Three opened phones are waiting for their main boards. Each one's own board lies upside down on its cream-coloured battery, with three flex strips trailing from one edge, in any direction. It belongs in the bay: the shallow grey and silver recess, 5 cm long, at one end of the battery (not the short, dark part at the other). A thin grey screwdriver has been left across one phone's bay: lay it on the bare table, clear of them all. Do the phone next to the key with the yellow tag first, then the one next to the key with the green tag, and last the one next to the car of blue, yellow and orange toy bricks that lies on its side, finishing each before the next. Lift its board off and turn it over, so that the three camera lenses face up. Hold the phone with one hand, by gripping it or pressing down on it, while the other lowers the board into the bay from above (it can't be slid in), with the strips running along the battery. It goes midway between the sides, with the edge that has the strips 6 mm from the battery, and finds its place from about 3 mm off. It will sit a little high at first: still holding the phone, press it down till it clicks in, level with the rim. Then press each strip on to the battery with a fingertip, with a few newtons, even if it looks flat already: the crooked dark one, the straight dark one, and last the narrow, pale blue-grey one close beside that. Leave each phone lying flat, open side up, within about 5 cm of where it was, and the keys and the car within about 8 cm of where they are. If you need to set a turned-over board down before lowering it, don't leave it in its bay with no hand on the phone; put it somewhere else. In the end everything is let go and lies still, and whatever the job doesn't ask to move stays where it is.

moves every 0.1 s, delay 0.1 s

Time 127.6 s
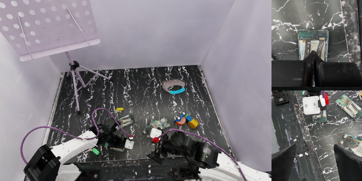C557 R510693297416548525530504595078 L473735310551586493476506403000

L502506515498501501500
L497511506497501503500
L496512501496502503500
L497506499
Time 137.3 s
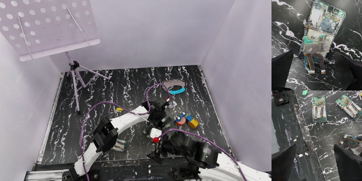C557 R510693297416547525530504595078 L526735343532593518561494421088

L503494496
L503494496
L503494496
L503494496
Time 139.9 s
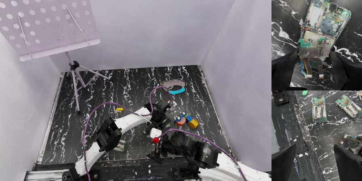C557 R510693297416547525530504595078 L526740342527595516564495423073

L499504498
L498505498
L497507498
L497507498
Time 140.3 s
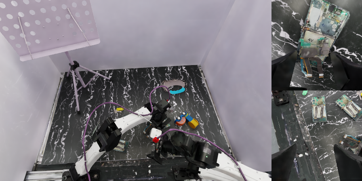C557 R510693297416547525530504595078 L526740342527595516564495423073

L498507499
L498507499
L498506499
L499503499
L499503499
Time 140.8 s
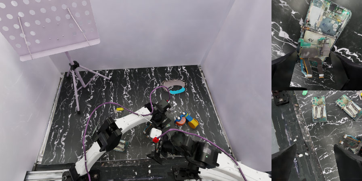C557 R510693297416547525530504595078 L526740342526595516564495423073

L499503499
L499503499
L499503499
L499503499
L499503499
L499503499
L499503499
L499503499
L499503499500500500495
L499503499500500500495
L499503499500500500490
L500503499500500500490
L500502498499500500490
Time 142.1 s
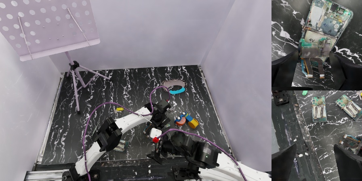C557 R510693297416547525530504595078 L525741342525595517564497423065

L500502497499501499490
L500501498499500499490
L500501498499501499495
L500501498499501500495
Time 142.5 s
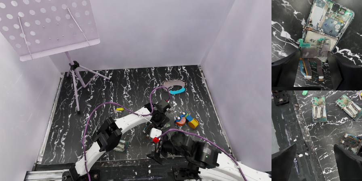C557 R510693297416547525530504595078 L525741342525595517564497423060

L501501497499501500495
L501501497499501500505
L500501498
hold
L500501498
L500501498
L500501498
hold
L500501498
L500501498
L500501498
hold
L500501498
L501495499499500499500
L502489500500500497500
R501500502496504504500 L503475501501500495500
R501500503491508507500 L504462501501500492500
R503502510483515513500 L501450502495498484500
R505505516477520517500 L496438506489495477500
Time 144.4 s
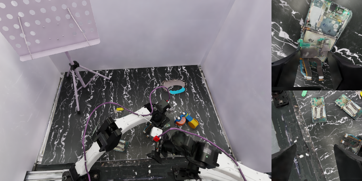C557 R510693298415546527534508594078 L526741341527595515563494423060

R507506525472523522500 L491430513484491469500
R507505529470522526500 L492424522482487463500
R507505534470521529500 L494425523482487459500
R506503536471518532500 L497428519481488457500
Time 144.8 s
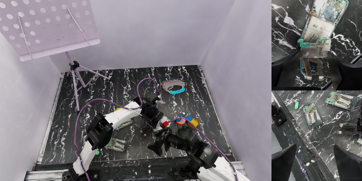C557 R515697308417540540555537575078 L519733342545589499567466434060

R505501538473515533500 L499432516481489456500
R505500542475514534500 L499433516481490456500
R505500545476512535500 L499433518481490455500
R505499548478512536500 L498431519482490454500
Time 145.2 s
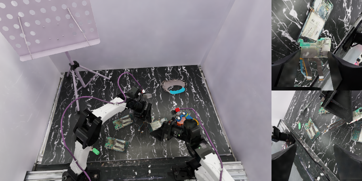C557 R519702323419531551555571544078 L512726345572568488558431458060

R505496550481513537500 L497432518483490454500
R505492551484513537500 L497432518484490454500
R504487547488513536500 L499432518487491456500
R504482544491513535500 L500433518489491457500
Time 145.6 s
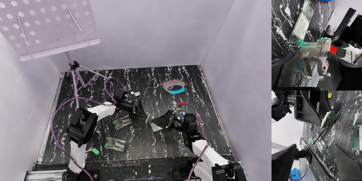C557 R522711338421524557535593509078 L508723348592536488535407488060

R499478538496511529500 L501438517492492461500
R495479535499509524500 L499449514491492465500
R491478527503506516500 L497461512492493470500
R488478523505505510500 L496464510494494475500
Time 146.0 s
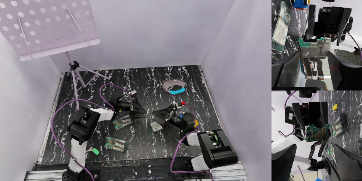C557 R521713349423514563512599492078 L509716350599510492510401501060

R489476517507503506500 L496461509499495480500
R494480513507502503500 L497459509504496485500
R499488511504503502500 L498460509507496489500
R500492509503502501500 L498467510508496491500
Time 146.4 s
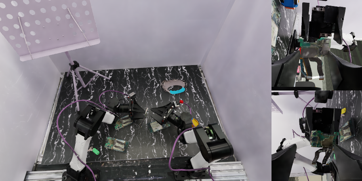C557 R518709351424508564506600495078 L509714350600496494497401510060

R500493509502502501500 L499473511507495493500
R500493508 L499475511507495494500
R500494507 L500479511506495495500
R500497504 L501482510505496496500
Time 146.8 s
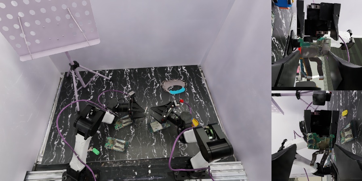C557 R518708353424506565505600496078 L508711350600493494493401508060

R500499502 L502483508504497497500
L502485507504497498500
L502488505503498498500
L501492503
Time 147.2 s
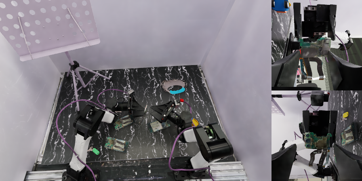C557 R518707354425506566505600497078 L508708351599491496491401505060

L501498501
hold
L500503499
L500503499
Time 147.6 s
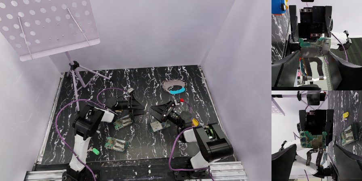C557 R518707354425505566505600497078 L508706352599489497490401503060

L500503499
L500503499
L500503499
L500503499
L500502499
L500502499
R494499503 L500502499
R490498506 L500503499
R488498508 L500502499
R492501507 L500502499
R495504506 L500502499
R496505506498502499500 L500502499
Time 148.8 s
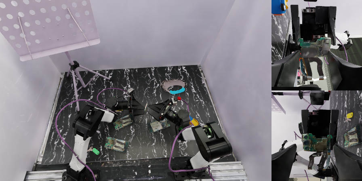C557 R514705355424504564504600499078 L508706352599489497489401503060

R494505507 L500502499
R494506506 L500502499
R495505506 L500502499
R495505505 L500502499
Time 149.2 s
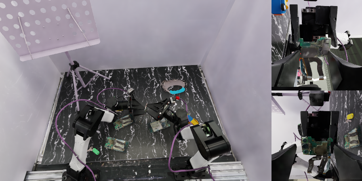C557 R512705356424504565504600498078 L508706352599490497490401503060

R498504505 L500502499
R499504503 L500502499
R501504502
R501503502
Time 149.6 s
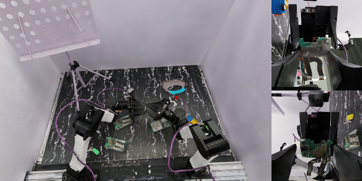C557 R511706357424505565505600498078 L508706352599490497490401504060

R501503501
R501503501
R501503501
R501503501
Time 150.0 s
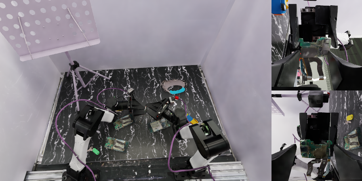C557 R511706357424505565505600498078 L508706352599490497490401504060

R500502500
hold
hold
hold
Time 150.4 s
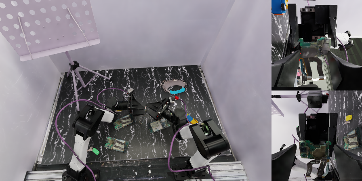C557 R511707357425506566505600497078 L508706352599490497490401504060

hold
R500500500500500500495
R500500500500500500495
R500500500500500500490
R500500500500500500490
R500500500500500500490
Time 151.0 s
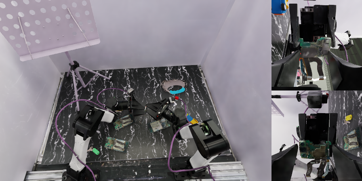C557 R511707357425506566505600497069 L508706352599490497490401504060

R500500500500500500490
R500500500500500500490
R500498500501500500490
R500498500501500500490
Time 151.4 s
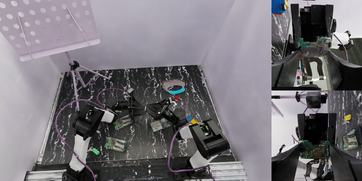C557 R511707357425507566505600496060 L508706352599490497490401504060

R500498500501500500495
R500498500501500500495
R500498500501500500495
R500498500501500500505
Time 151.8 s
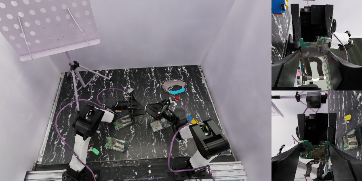C557 R511707357425507566505600496060 L508706352599490497490401504060

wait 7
L500500500500500500524
L500500500500500500524
L500500500500500500520
hold
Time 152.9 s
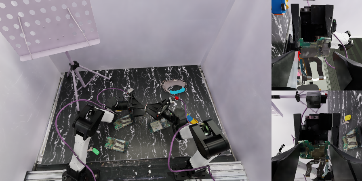C557 R511707357425507566506600497060 L508706352599490497490401504083

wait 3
R501498499
R502498499
R509498496 L491501503
R516498494 L483501507
R524503490492507499500 L475503507508500504500
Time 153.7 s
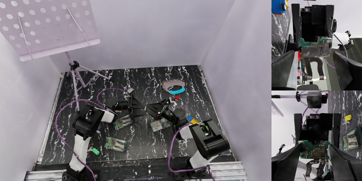C557 R511706357425506566505600498060 L508707352599490497490401504083

R531510486484513498500 L470505507516500507500
R534522482473520495500 L475507499527501512500
R538533484464526492500 L483501491536503515500
R542550487456530488500 L492500484543504517500
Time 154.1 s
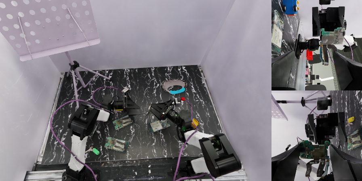C557 R518699354432507573505600496060 L500711354600498499498400491083

R544565486450531485500 L495507480545505519500
R543572488447530481500 L498522477543504521500
R540568487447528478500 L501531475541502522500
R538561485449524475500 L504533473541502523505
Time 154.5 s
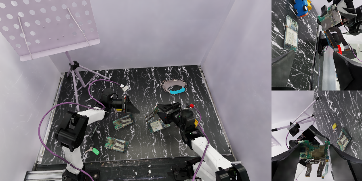C557 R529705353456538581511592463060 L499709350599515499513414451083

R537557481450522473500 L504530474542501522505
R535557479450519470500 L506525480544501521505
R534554475450516467500 L507522484546500520500
R532549473452513465500 L509520489546499520500
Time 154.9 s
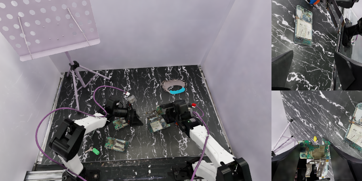C557 R535712354483573566522568430060 L503719340593536505526442423088

R532543472453510463500 L511519493547499520500
R532540471457508464500 L516518500543498517500
R532536469459506465500 L521517507540497514500
R531538468466505471500 L526513516528496509500
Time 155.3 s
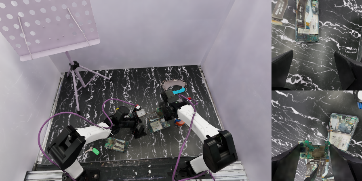C557 R537720355512592538532532411060 L508728333585551517530482406089

R527538469473504477500 L530514522517496506500
R524535471480504483500 L526512524508495504500
R520529476486503488500 L526499524506496500500
R517520480490503491500 L520487518505497497500
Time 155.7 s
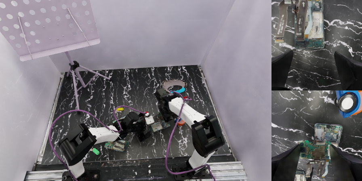C557 R541729353528594521535510407060 L514737335578557525531499405089

R515516480491503492500 L515485512504498496500
R515516479490503492500 L512486508503499496500
R515516478490503492500 L511488507503499496500
R515516478490503493500 L511488507503499496500
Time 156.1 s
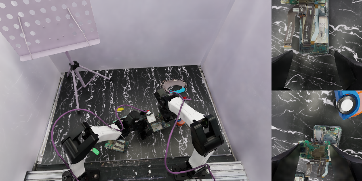C557 R541729353529593521535510407060 L515736338578557527533500406089

R515516479490503493500 L511488507503499496500
R513514480491502494500 L510488506503500496500
R511510483492502495500 L508489505502500497500
R507504489495501497500 L504493503
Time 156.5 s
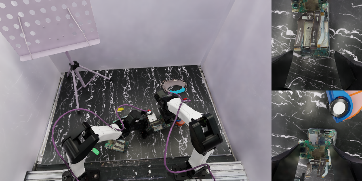C557 R543733350533593515534504406060 L517735339579555529533502406089

R504500495498501498500 L502497501
R502499498
hold
hold
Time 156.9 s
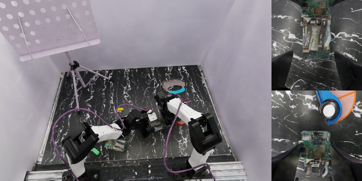C557 R545733348536592512533500405060 L518733340579554529533502406089

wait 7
R499504501 L499507498499500501500
R499507500 L499511497498500502500
R500510500 L499514496497500503500
R499508501 L498512497498500502500
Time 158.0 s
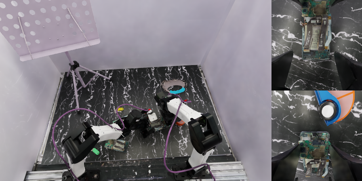C557 R545734347536592512532499405060 L518734339579554529533502406089

R498507503 L498510498498499502500
R498507504 L498509498
R498509503 L497512498498499502500
R499509502 L497511498498499502500
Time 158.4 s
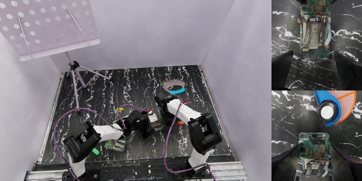C557 R545736347536592512532500405060 L518737339578556528533501406089

R499508502 L497511499
R498508503 L497509499498499502500
R498506503 L497508499
R498505503 L498506499
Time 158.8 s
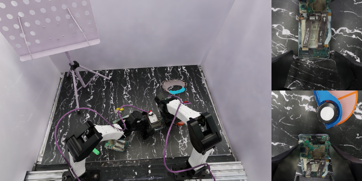C557 R545737347536592512532500405060 L518739338577557527533501405089

R498504502 L498504500
R498503502 L498504500
R499503502 L498504499
R499503502 L498504500
R499503501 L498503500
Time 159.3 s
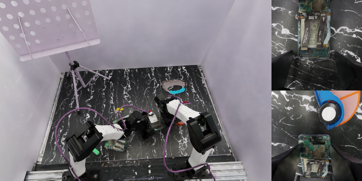C557 R545738347536592512532500405060 L517740338577558527533500406089

R499502501 L498503500
L498502500
hold
L499501499
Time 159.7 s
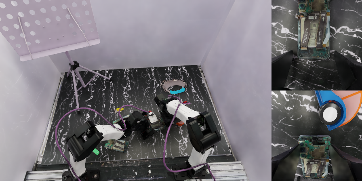C557 R545738348536592512532500405060 L517740338577558527533500406089

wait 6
L499501499500500500494
L499501500500500500494
L499501500500500500488
L499501500500500500488
L499501500500500500488
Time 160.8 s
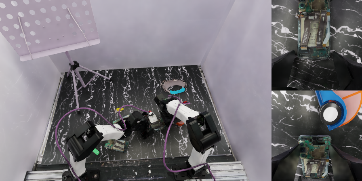C557 R545739348536592513533500405060 L517740338576558527534500406079

L499501499500500500488
L499501500500500500488
L499500499500500500488
L499501499500500500494
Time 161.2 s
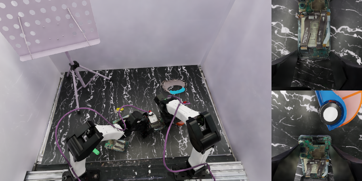C557 R545739348536592513533500405060 L517740338576558527534500406069

L499501499500500500494
L499501500500500500494
L499501500500500500504
R500502500 L499501499
R500505500 L499501499
R500507500 L499501499
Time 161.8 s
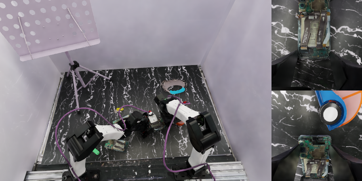C557 R545739348536592512533500405060 L517740338577558527534500406069

R500508500 L499501499
R500507499 L499501499
R500506498
R501505497
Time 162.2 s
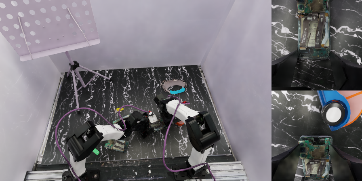C557 R545739348536592513533501405060 L517740338577558527534500406069

R501505497
R502505497
R502505497
R501505497
R501503499
hold
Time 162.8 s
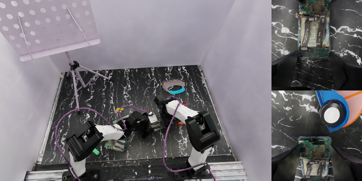C557 R545740348536592513533500405060 L517740338577558527534500406069

hold
R500501500500500500514
R500501499500500500513
R501501499499500500511
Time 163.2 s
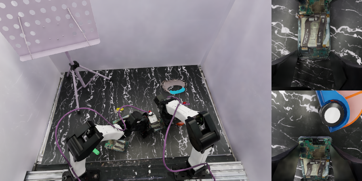C557 R545740348536592514533501406066 L517740338577558527534500406069

R502502494
R502502494497500499500
R502502494497500499500
R502493494497500499500
R502484494497500500500
R499480494
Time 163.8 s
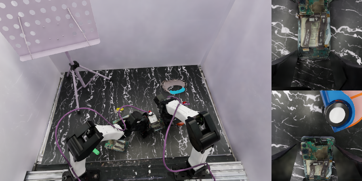C557 R544740349535592515533503405072 L517740338577558528534500406069

R496476493497500499500
R493477498501500501460
R490478508507499504460
R492483507507499504460
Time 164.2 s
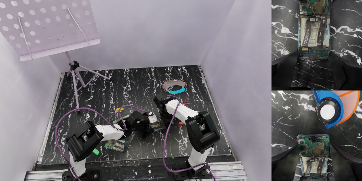C557 R544738348537592513531501405049 L517740338577558527533500406069

R495488499504498504465
R496493497503498503470
R498499492500498502486
R499503487496497501500
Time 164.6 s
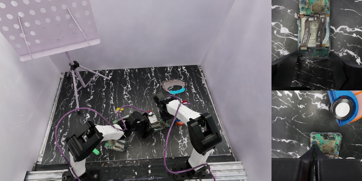C557 R543737350535592518530507405000 L517740338577558527533500406069

R496499498499498502500
R495499502500498501500
R496502501499498501500
R496504501498498500500
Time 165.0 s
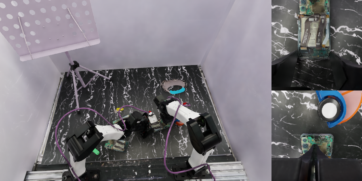C557 R544739347535592515531504405000 L517740338577558527533500406069

R497505500498498500500
R497507499497498500500
R497510499496498500500
R497513497495498499500
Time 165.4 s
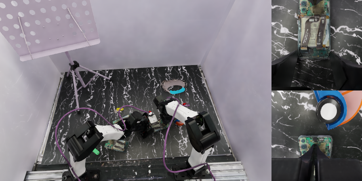C557 R544740347536592513531501405000 L517740338577558527533500406069

R498518495493498499500
R498517496493498499500
R498516496494498500500
R497506499499498501500
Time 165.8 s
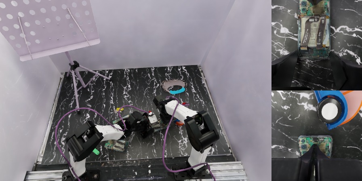C557 R544740347537592512531499405000 L517740338577558527533500406069

R496496503503498503500
R495489505506498504500
R494482507508498505500
R494483507507498505500
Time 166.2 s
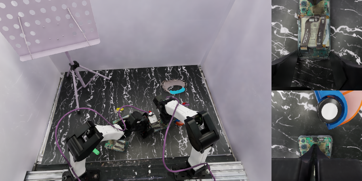C557 R544740347537592512531500405000 L517740338577558527533500406069

R493484508506498504500
R493485508506498504500
R494487508505498504500
R494487508505498504500
